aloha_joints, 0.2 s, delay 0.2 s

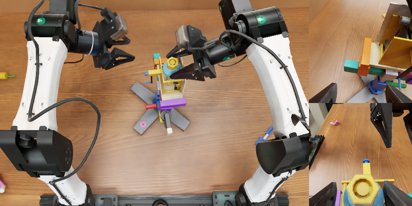R joints 13 108 117 -88 -61 -74, 324 -19 336, -10 87 -48, 99 10 -3, 53. L joints -2 108 110 -74 55 62, 394 98 300, 14 -82 -55, -97 -23 10, 54. Camera 21 36 913, 34 -1 -94, -2 -100 0
[-0.033, 1.885, 1.921, -1.286, 0.963, 1.075, 0.55, 0.226, 1.889, 2.033, -1.537, -1.063, -1.283, 0.55]

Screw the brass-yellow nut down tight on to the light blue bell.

[-0.033, 1.885, 1.921, -1.286, 0.963, 1.075, 0.55, 0.218, 1.896, 2.052, -1.534, -1.115, -1.327, 0.55]
